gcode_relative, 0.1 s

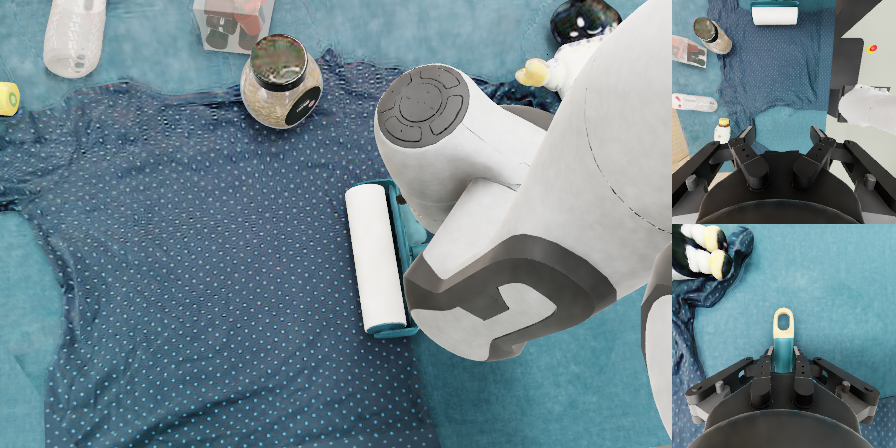R 370 -181 28, 1 -28 -96, -100 -4 0, 28. L 330 254 307, -1 -2 -100, -100 -4 1, 85. Camera 78 -3 848, 37 -3 -93, -8 -100 0

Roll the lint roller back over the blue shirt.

T1 G91 G1 X-0.2 Y-0.1 Z1.5 A0.0 B0.0 C0.0 S59.3
